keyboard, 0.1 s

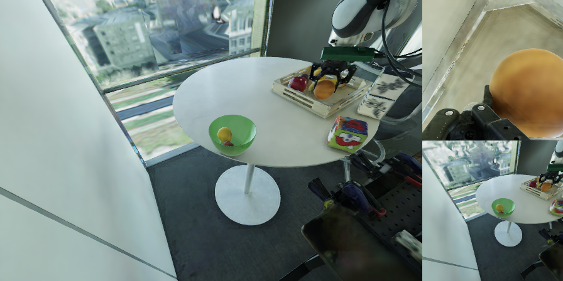R 433 379 629, 1 100 -3, -90 3 44, 68. Camera 448, -6 71 70, 100 8 0

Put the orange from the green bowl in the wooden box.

> f4 x40
